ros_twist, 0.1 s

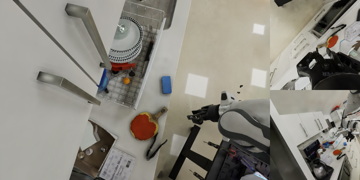R 455 -163 146, 41 25 -88, 37 83 41, 42. Camera 688 9 938, 10 -18 -98, -87 -50 0

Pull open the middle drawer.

twist: {linear: {x: 0.018, y: -0.055, z: -0.138}, angular: {x: 0.19, y: -0.09, z: -0.26}}
gripper: {position: 0.042}
